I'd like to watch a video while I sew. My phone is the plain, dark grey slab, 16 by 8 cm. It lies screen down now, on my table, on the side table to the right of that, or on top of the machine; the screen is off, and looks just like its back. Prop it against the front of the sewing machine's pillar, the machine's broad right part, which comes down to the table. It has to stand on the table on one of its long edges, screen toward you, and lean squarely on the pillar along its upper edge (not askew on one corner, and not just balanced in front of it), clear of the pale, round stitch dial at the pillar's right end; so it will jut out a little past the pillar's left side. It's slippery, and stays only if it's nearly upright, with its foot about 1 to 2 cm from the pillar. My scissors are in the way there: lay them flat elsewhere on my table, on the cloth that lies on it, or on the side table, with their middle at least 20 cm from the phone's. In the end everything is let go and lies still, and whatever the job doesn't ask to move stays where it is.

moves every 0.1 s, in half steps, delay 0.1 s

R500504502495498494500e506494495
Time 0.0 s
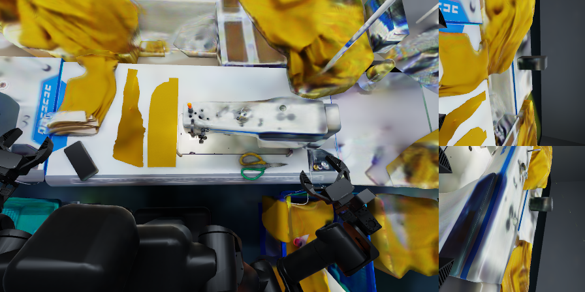C577 R588681281453528584586494550094e552696185 L369686304527528592596499472095e376707180

R498512504484496481500e523476486
R497526508470490465500e544450474
R491540511461480448500e561424468
R483556512451472437500e572404473
R473570511447464431500e575390484
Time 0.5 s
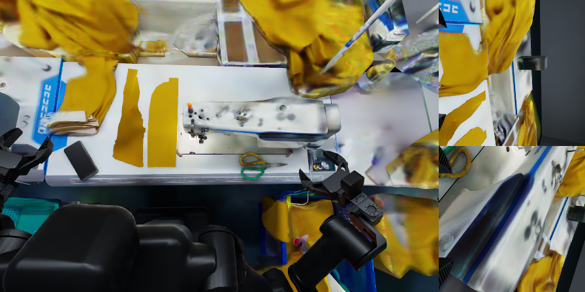C577 R588687283459559570578482561094e561685181 L369686304527528592596499472095e376707180

R460582506445454431500e575384503
R451594497445446435500e569384523
R445598489450442445500e558398538
R440598480457442454500e545414550
R441588476464446465500e533434551
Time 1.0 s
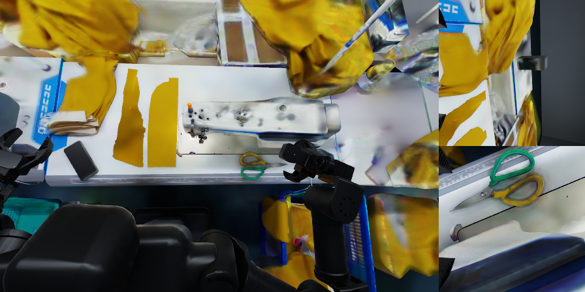C577 R578708284487597521531483594094e578659185 L369686304527528592596499472095e376707180

R451570473472458477500e523456544
R470544481483474488500e513476529
R485518489493490495500e505490512
R498504496
hold
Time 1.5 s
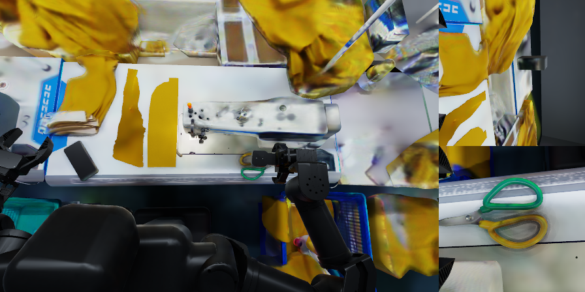C577 R570720280500600503504497600094e582649193 L369686304527528592596499472095e376707180

hold
hold
R498512502500498500476
R496524504500498500476
R496526502498498500480
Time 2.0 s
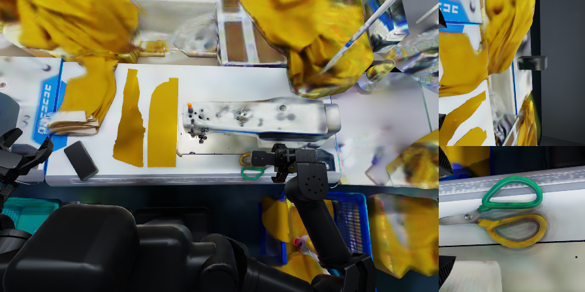C577 R570721281500600504504496600085e583649193 L369686304527528592596499472095e376707180

R496526502498498500468
R496530502500498500475
R496532500500498500482
R498524500498500500493
R500522500498500500494
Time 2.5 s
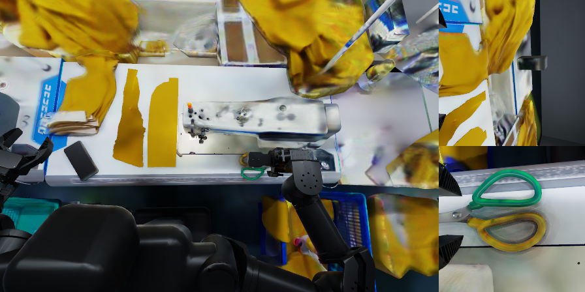C577 R569728282500600504502496600048e583649196 L369686304527528592596499472095e376707180

R500528500500500500495
R500532496
R500528496
R500516498
R500510498
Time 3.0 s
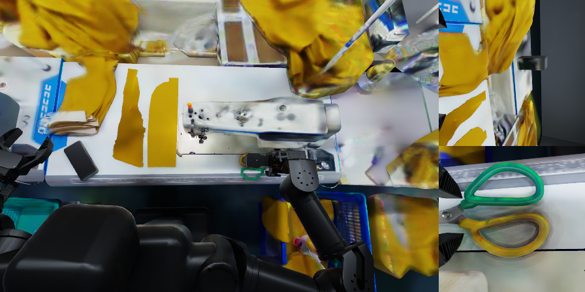C577 R569734282500600504502496600044e584649198 L369686304527528592596499472095e376707180

R500504500498500500460
R502502500498500500460
R500504500500500500465
R500502498500500500472
R500502498500500500472
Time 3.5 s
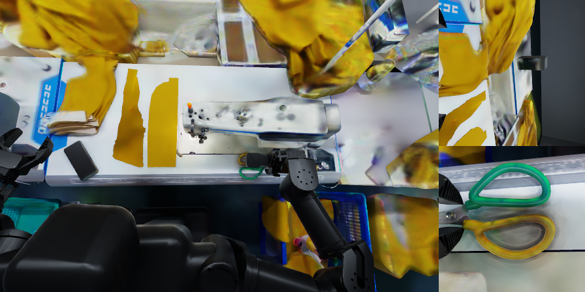C577 R569734282500600503502497600028e584648198 L369686304527528592596499472095e376707180

R500502498500500500472
R498490496
R495478494
R496470496
R496470496
R496474498
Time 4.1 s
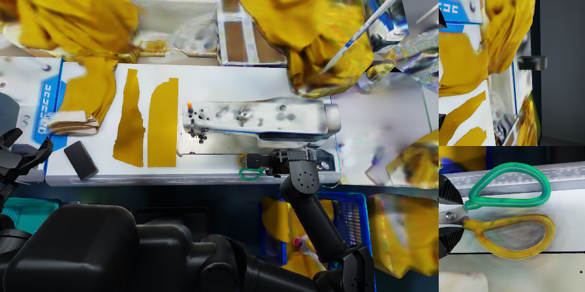C577 R568730280500600502502498600028e583649196 L369686304527528592596499472095e376707180

R494474501
R494470499
R494468499
R496470498
R496474498
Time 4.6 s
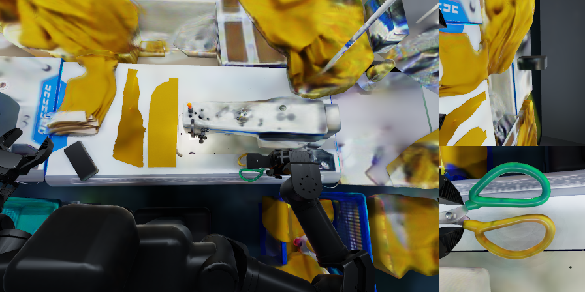C577 R567724279500600502502498600028e583649194 L369686304527528592596499472095e376707180

R496484500
R498494502
hold
hold
R496496504e502496504
R487492511500498496490e506484520
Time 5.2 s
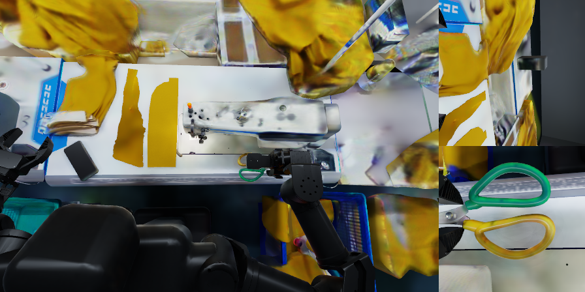C577 R566721279500600503502497600028e583648194 L369686304527528592596499472095e376707180

R470492519499496492490e512468541
R446494525501492490490e514460563
R422502524501488490490e512464579
R399512516499486494490e507476594
R380520506498486500490e502490600
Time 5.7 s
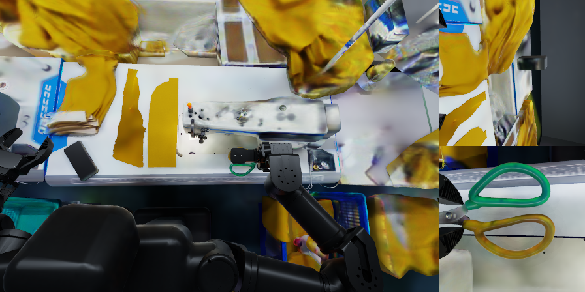C577 R554720285507600504497496600028e585642207 L369686304527528592596499472095e376707180

R371526493497486506490e494508597
R373528479497486508490e489522588
R391524471497490510490e485530570
R413518471497494510490e487532550
R446512479497496506490e491524529
